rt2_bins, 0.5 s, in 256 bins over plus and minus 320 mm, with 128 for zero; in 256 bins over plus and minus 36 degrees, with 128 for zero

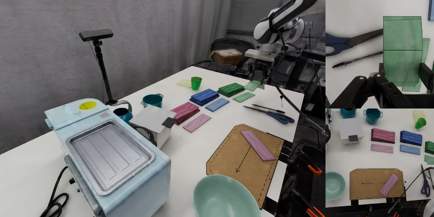R 495 -389 159, 0 -2 -100, 98 -21 1, 55. Camera 347 580 523, 55 -63 -55, -76 -65 0

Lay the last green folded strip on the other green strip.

0 137 110 93 129 128 118 211
